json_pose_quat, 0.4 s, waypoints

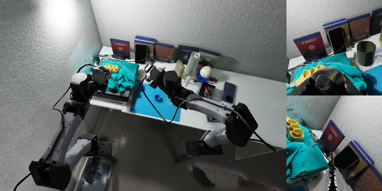R 348 -2 268, 80 57 -18, 58 -66 48, 3. L 311 204 290, 85 -44 -28, -51 -84 -22, 31. Camera -160 31 946, 47 -1 -88, -1 -100 0
{"right": {"position": [0.348, -0.002, 0.268], "rotation": [0.037, -0.648, -0.410, -0.641], "gripper": 0.003}, "left": {"position": [0.311, 0.204, 0.290], "rotation": [0.075, 0.750, -0.277, 0.596], "gripper": 0.031}}

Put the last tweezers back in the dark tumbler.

{"right": {"position": [0.396, 0.013, 0.286], "rotation": [0.047, -0.625, -0.452, -0.635], "gripper": 0.000}, "left": {"rotation": [0.076, 0.750, -0.277, 0.595], "gripper": 0.028}}
